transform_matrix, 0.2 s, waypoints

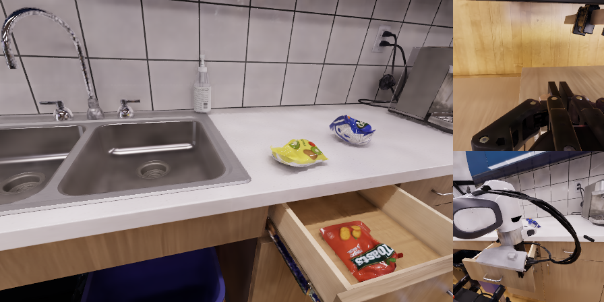R 286 -167 124, 3 0 -100, -4 100 0, 8. Camera 150 440 469, 86 -23 -45, -23 -97 5
matrix: -0.999 -0.045 0.027 0.286 -0.045 0.999 0.001 -0.167 -0.027 -0.001 -1.000 0.124; gripper: 0.008

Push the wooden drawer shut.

matrix: -0.991 -0.045 0.130 0.327 -0.044 0.999 0.010 -0.166 -0.130 0.004 -0.992 0.113
